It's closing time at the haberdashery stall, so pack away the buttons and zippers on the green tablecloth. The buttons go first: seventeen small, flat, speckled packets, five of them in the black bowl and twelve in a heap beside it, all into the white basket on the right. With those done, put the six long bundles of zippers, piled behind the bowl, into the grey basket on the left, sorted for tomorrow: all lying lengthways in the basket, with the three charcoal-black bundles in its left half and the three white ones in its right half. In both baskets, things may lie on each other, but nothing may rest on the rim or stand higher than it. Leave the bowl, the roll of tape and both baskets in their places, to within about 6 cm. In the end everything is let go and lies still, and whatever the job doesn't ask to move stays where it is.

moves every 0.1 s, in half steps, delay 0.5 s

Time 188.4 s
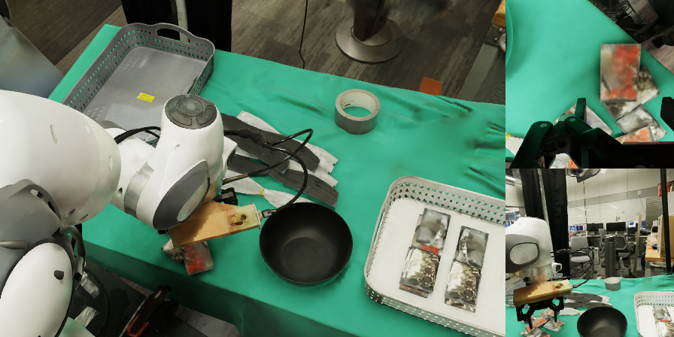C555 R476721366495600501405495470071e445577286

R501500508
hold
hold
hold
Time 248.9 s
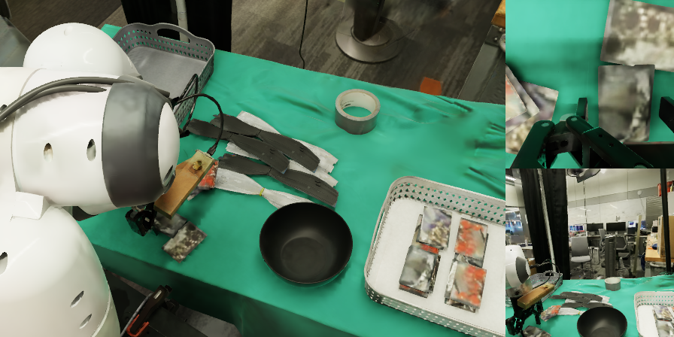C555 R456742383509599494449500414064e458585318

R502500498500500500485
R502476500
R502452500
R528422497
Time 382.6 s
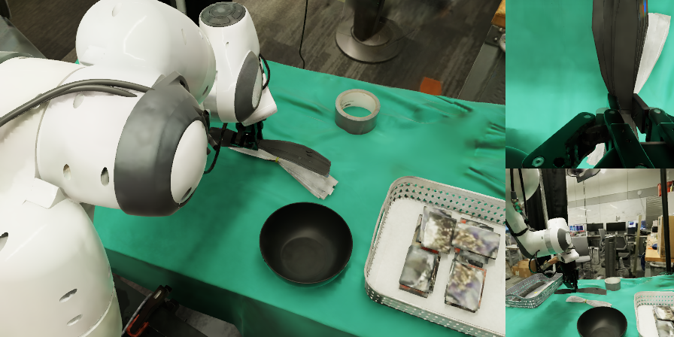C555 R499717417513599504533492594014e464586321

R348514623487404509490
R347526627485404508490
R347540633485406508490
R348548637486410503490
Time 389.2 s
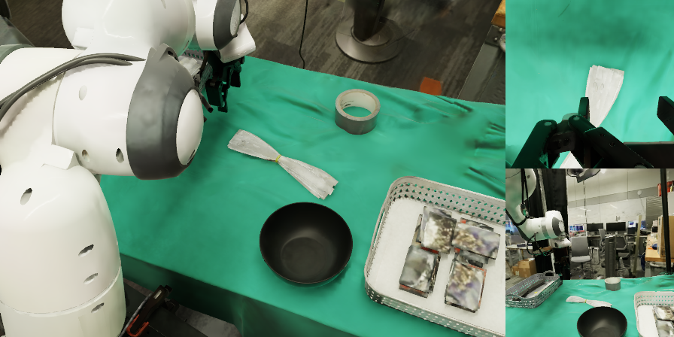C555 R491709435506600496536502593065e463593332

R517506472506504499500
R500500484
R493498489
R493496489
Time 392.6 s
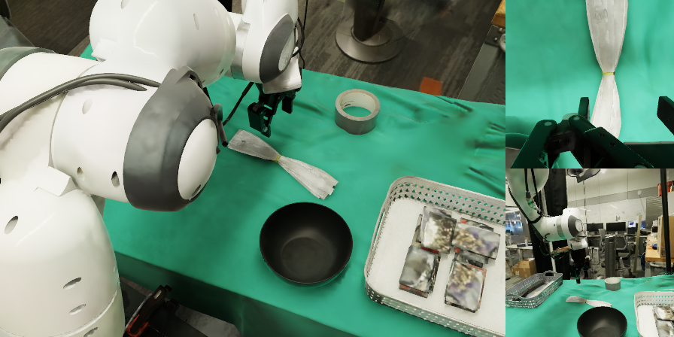C555 R512709420506600497558499581065e467589324

R504590496500502500491
R503600494
R501604492
R501590492
R499576492
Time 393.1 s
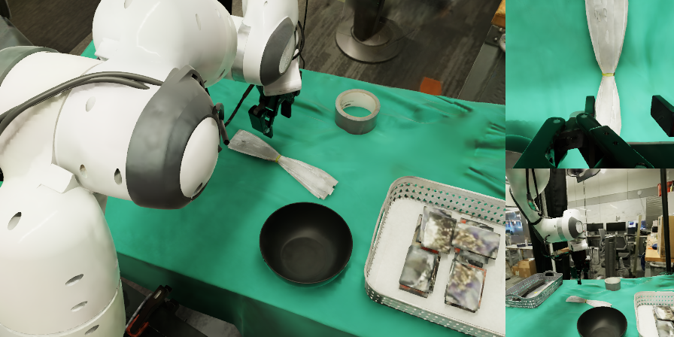C555 R513712421506600497558499581051e467590326

R497554494
R496538496
R496524496
R496516498
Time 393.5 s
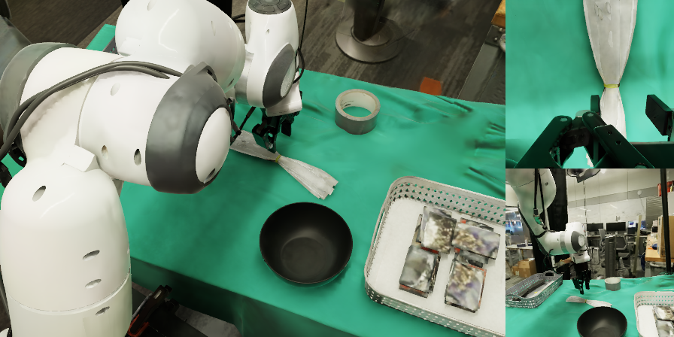C555 R514727420507600496558499581046e470595332

R496512498
R496510498
R496506498
R496504498
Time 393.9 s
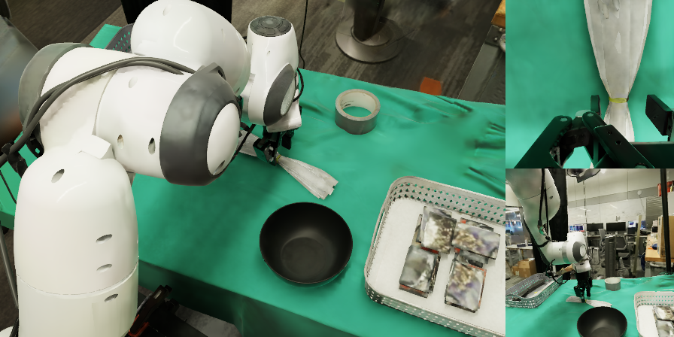C555 R514736420507600496558499581046e471599336

R496502498
R496500498
R496500496500500500460
R496498496500500500460
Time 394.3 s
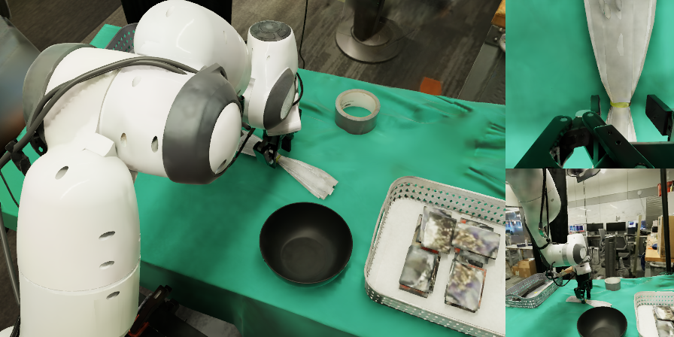C555 R514738420507600496558499581046e471600337

R498498496500500500460
R498498496500500500469
R498498496500500500477
R498498496500500500486
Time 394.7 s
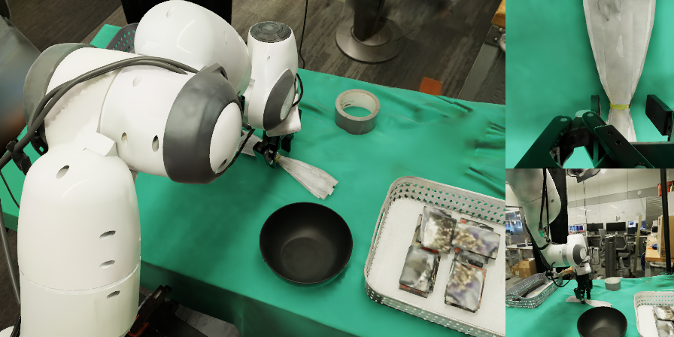C555 R514738420506600497559499581045e472600338

R498498496500500500491
R498498496500500500491
R498498496500500500491
R498498496
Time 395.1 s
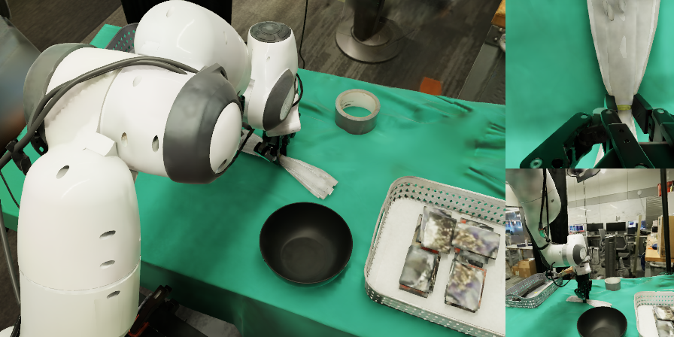C555 R514738420506600497559499581019e472600338

R498498496
R498496496
R498498496
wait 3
R498474502
R498450504
R487412509500492500490
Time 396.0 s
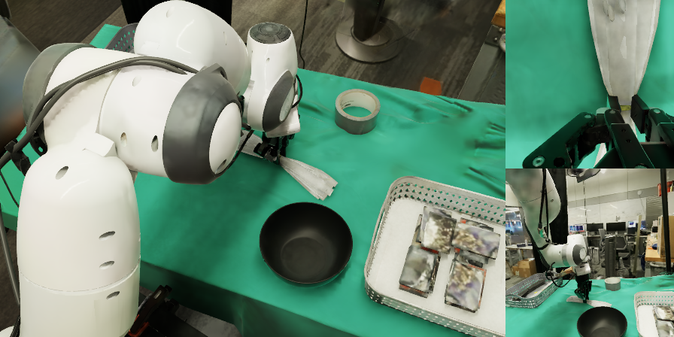C555 R514738420506600497559499581013e471600337

R475384513498484502490
R445372528496458502490
R418372545496434502490
R400398559494416503490
R395426568494408501490
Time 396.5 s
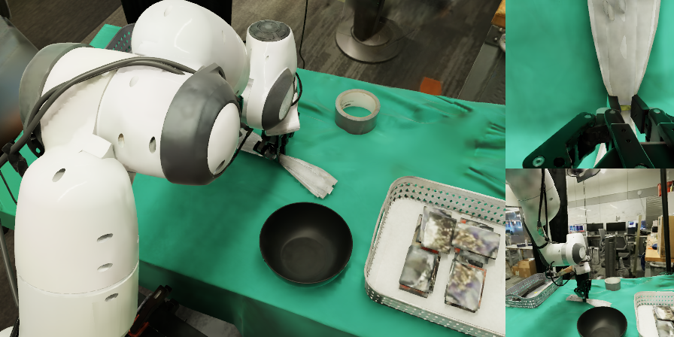C555 R514736420506600498559498581013e471598336

R403458569492402501490
R411478572492400499490
R419494573492400497490
R424504579491400495490
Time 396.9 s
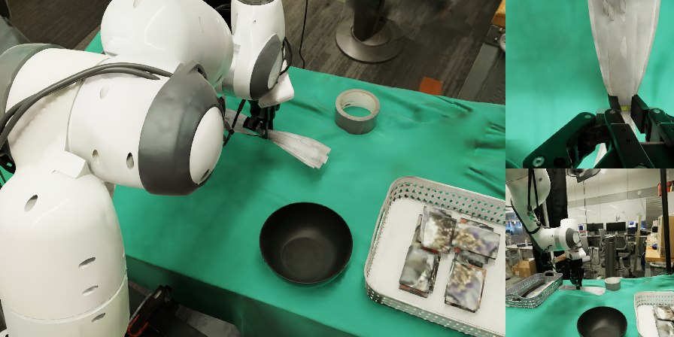C555 R504719425504600500540498592013e467592329

R423518585491400495490
R419526591491400495490
R414536600491400495490
R409544606491400493490
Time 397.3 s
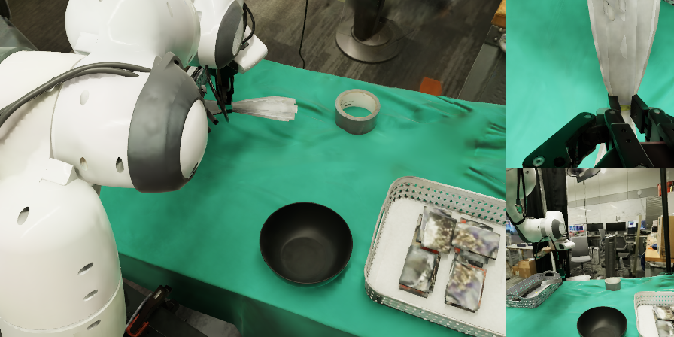C555 R485710433501600501491499600013e464591328

R409556608493410493490
R411566608493420493490
R428578598495446492490
R445586586495470494490
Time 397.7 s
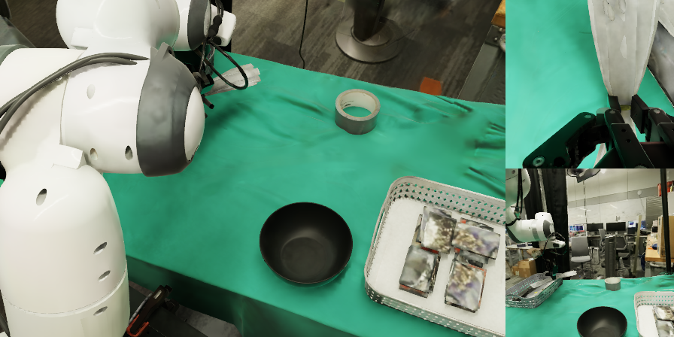C555 R469711442501600500443501582013e462595334

R479588567497486494490
R503586550497494494490
R522572536497498494490
R527558529499500494490
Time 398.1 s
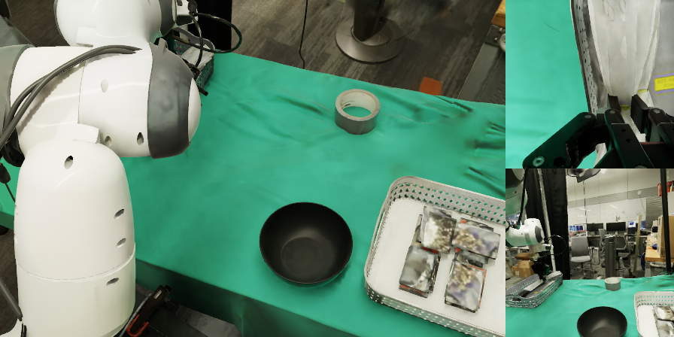C555 R451717453502600499412503548013e460604344

R527538525501500492490
R529522523503500492490
R528512521503500492490
R526510519503500492490
